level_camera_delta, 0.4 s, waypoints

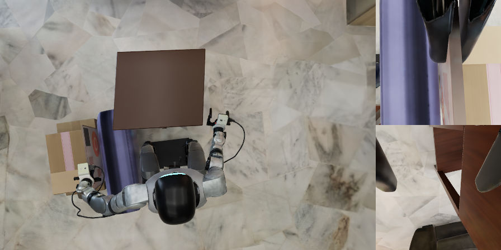R 237 1352 165, 9 44 89, -99 -5 13, 78. L -398 1364 -130, -12 90 43, -98 -5 -16, 7. Camera 2010, 6 100 7, 100 -6 0

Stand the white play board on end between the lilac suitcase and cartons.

R500500500 L499494503501500500549
